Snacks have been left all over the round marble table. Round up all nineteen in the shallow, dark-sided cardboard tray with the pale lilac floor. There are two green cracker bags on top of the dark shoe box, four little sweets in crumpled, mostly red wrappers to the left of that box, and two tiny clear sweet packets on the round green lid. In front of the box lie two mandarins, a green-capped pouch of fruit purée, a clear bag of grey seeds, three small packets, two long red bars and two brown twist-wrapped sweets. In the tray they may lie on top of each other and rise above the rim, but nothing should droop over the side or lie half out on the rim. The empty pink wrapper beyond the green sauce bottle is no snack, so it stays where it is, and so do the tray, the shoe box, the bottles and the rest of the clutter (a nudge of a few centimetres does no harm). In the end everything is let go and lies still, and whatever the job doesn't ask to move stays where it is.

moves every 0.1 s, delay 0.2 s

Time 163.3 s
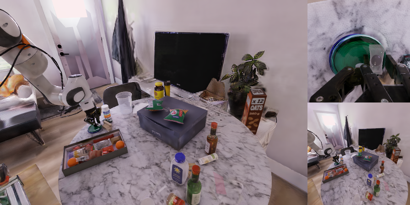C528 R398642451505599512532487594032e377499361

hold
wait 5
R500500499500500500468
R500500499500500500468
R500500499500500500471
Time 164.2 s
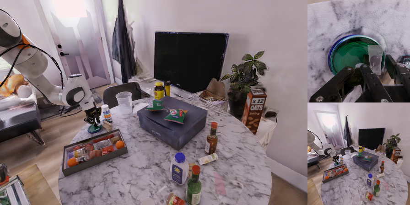C528 R398642451505599513532487594029e377499361

R500500499500500500481
R500500499500500500482
R500500499500500500482
R500488499500500500482
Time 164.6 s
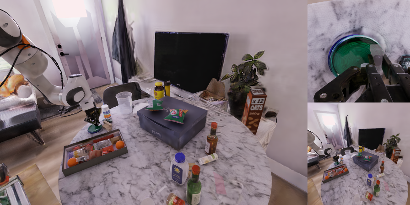C528 R398642451505599513532487594019e378498360

R500476499
R504454495
R506434491
R516426474497488501490
R525427459495477501490
R532443447494466501490
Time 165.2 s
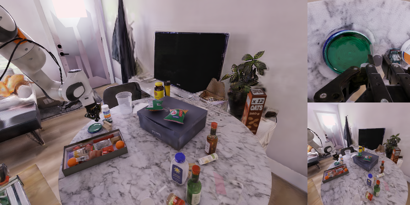C528 R400630453505599515530484594019e380492357

R537458441493459501490
R535474441493455501490
R531483444494453500490
R528489448494452500490
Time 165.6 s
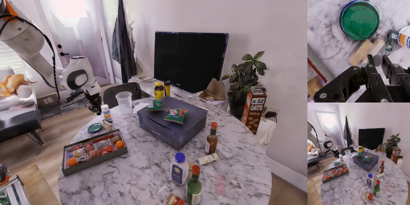C528 R412617442501599511493489599019e388480348

R526493451494452499490
R526496453495452499490
R527499454495452498490
R528507453496452498490
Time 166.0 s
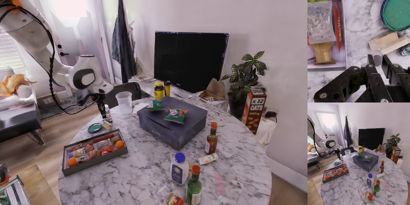C528 R423617430498600506448494585019e397475344

R528513454496452497490
R523527461497457497490
R518538470499463497490
R509540483500475497490
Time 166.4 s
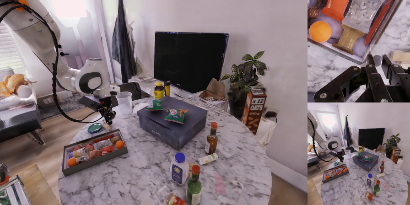C528 R432622418498600500414498552019e403474343

R503539492500486498490
R500530498500493498490
R500522502501496498490
R502511505501497498490
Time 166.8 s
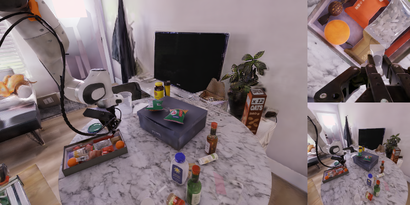C528 R434633412499600499406499534019e407478346

R503505506
R504501506
R503500505
R503501504
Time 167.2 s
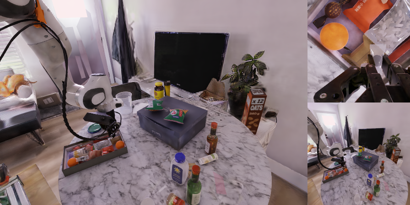C528 R434636412499600499406500533019e407480348

R503501504
R503501503501499499514
R502502502501500500513
R501502501501500500513
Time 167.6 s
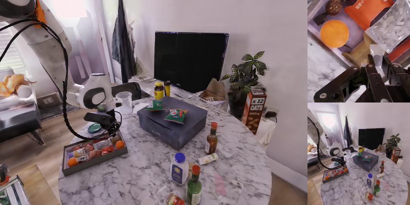C528 R434636413500600499405500532019e408480348

R500501501500500500506
hold
hold
hold
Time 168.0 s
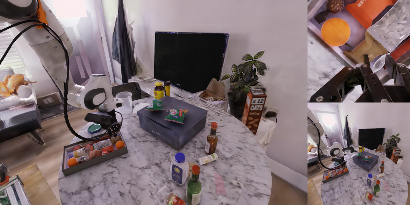C528 R435636414500600500405500532032e408481348

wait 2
R500487499
R500475499
R501449500500499500500
R503425498499498500500
R512406501499497501500
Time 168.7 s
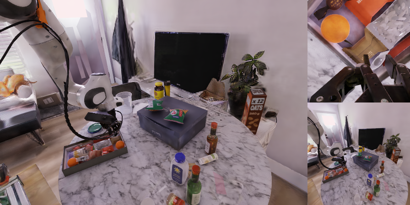C528 R435633415500600501405500531032e408478345

R520396502498496501500
R537407510498494501500
R552422518498492501500
R567451528498491501540
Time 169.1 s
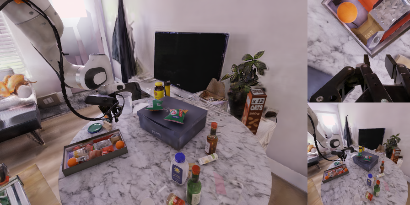C528 R441607420501600501404500527032e407470336

R578475535498491501540
R582495542497490501540
R583507548497490501540
R580513552497491502536
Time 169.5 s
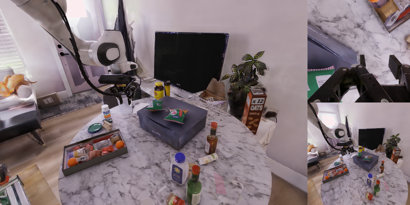C528 R464592428502600502402502520052e412471335

R577514554498492503527
R561514547498494503518
R546515541499495503508
R523511530500496503500
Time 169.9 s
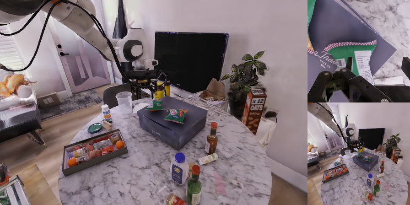C528 R489594439503600500401503513088e422484346

R507506522500496504500
R498501514500497504500
R494497510500498504500
R494496507500498503500
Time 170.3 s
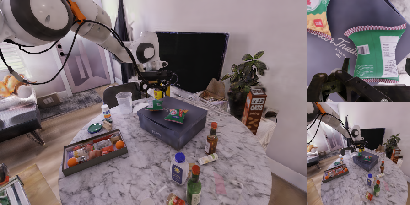C528 R496598445503600499401503511088e428494351

R494496505500498503500
R495498503500498503500
R497500502
hold
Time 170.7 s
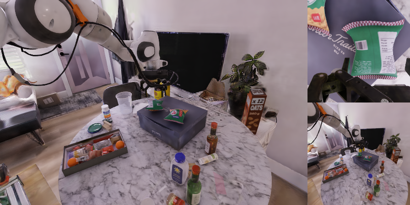C528 R495597446501600499400501510088e428496352

hold
hold
hold
hold
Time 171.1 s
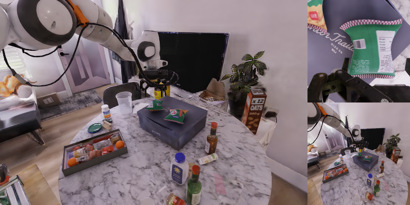C528 R495597447500600499400500509088e429497352

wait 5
R499506497
R499513496
R499521495
R499526495501499499500
R499529497
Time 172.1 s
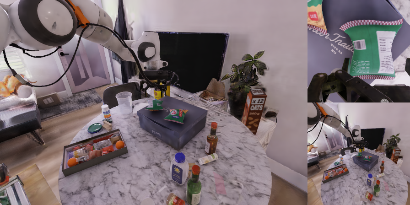C528 R495599446499600499400499509088e429497353

R500530499
R500528500
R501526500
R501522500
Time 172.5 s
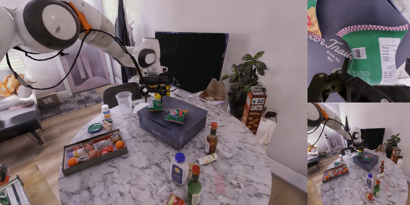C528 R494607445499600498400499508088e430500354

R502518501
R501514501
R501512501
R501510501
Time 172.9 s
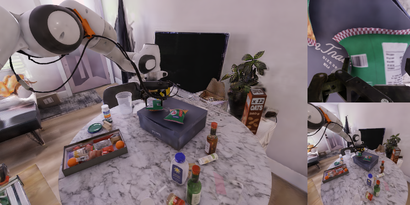C528 R494612445499600498400499508088e430502355

R501509501
R502507501
R502505501
R502504501
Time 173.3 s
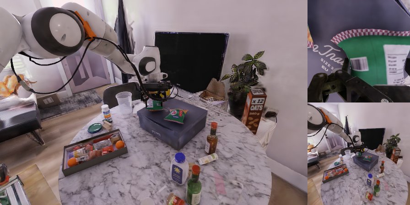C528 R494614445499600498400499508088e430503355

R501503502
R501503502
R500503500
R500503499
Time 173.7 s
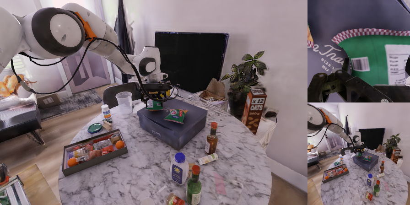C528 R494615445500600499400500508088e430503355

R499501498
hold
R499498499
R499497499
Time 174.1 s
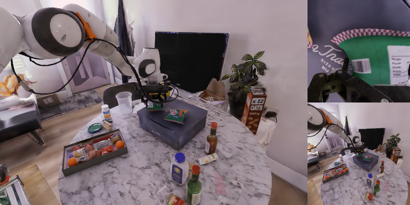C528 R495616445500600500400500508088e430503355

R499497499
R499497499
R499497499500500500460
R499498499499500501460
R499499499499500501460
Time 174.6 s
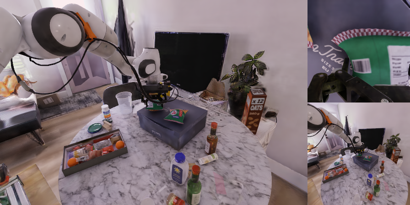C528 R495616445500600500400500508085e430503355

R499500499499500501460
R499500499499500501460
R499500499499500501460
R499489499499500501460
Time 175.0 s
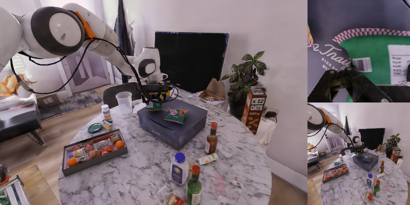C528 R495615446500600501400500508069e430503355

R499477499
R489460492499502500490
R479447486500504500490
R456453470499509500490
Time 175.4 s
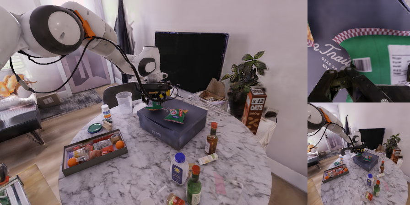C528 R494611445500600500400500508069e429499353

R437463455499515500490
R424479443498520499490
R419490437499523498490
R419496435500525497490
